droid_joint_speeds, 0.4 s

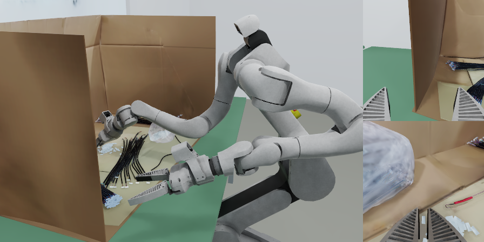R joints -34 12 14 -97 13 -54 -45, 656 -417 19, 56 -52 -65, -68 -74 0, 14. L joints 127 -4 -9 -164 -6 17 -7, 352 258 176, 94 -1 -34, -1 -100 1, 119. Base. Camera 187 1138 718, 3 -94 -34, -100 -3 0

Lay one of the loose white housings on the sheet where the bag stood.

[0.00, -0.01, 0.00, 0.03, 0.00, 0.05, 0.01, 0.88, 0.00, 0.00, 0.00, 0.00, 0.00, 0.00, 0.00, 0.01, 0.000, 0.000, 0.000]
